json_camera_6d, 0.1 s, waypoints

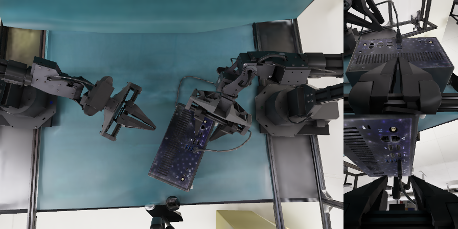R 86 49 557, -30 70 65, 90 43 -4, 33. L -53 32 555, 88 46 9, -44 88 -18, 0. Camera 815, 4 -18 -98
{"right": {"position": [0.086, 0.049, 0.557], "rotation": [0.307, -0.571, 0.761, 0.902, 0.429, -0.042], "gripper": 0.033}, "left": {"position": [-0.053, 0.032, 0.555], "rotation": [0.166, -0.117, -0.979, -0.439, 0.880, -0.179], "gripper": 0.000}}

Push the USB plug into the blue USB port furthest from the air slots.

{"right": {"position": [0.087, 0.049, 0.555], "rotation": [0.305, -0.567, 0.765, 0.902, 0.429, -0.041], "gripper": 0.033}, "left": {"position": [-0.053, 0.032, 0.556], "rotation": [0.169, -0.120, -0.978, -0.438, 0.880, -0.184], "gripper": 0.000}}
